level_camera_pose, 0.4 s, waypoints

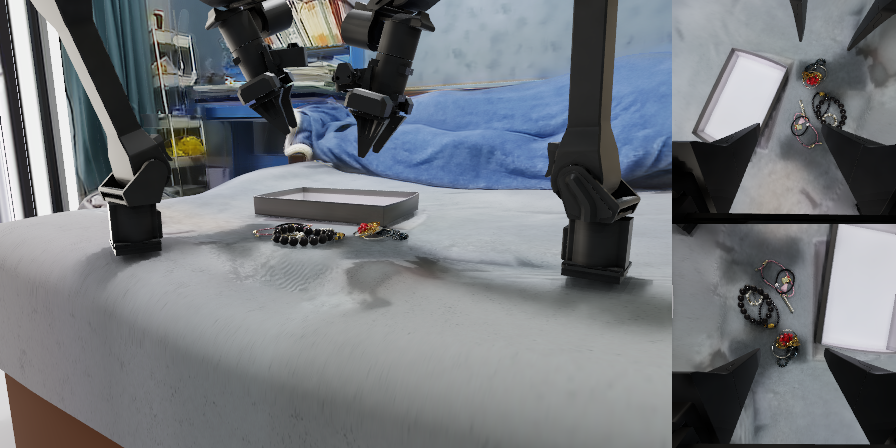R 57 25 790, -25 96 15, 36 -5 93, 74. L -83 -15 852, 44 89 11, -8 16 -98, 71. Camera 172, 0 19 98, 100 1 0
R514506447475596515536495593074 L479496463544589511492516402071

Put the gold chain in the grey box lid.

R516524449501600500520500598068 L462519462507600500442504419017
